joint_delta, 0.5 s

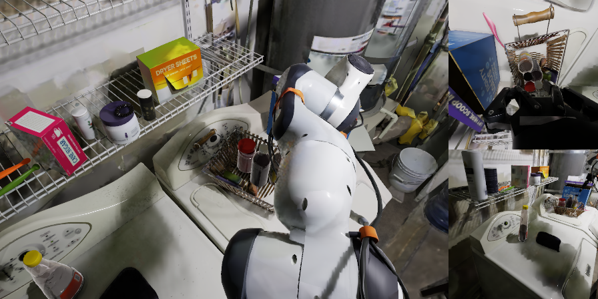R joints -37 30 -27 -78 34 111 -75, 452 -589 243, 32 3 -95, -7 100 0, 62. Camera 138 -9 908, 48 -45 -75, -68 -73 0

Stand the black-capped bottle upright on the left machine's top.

R499520499529498488498500
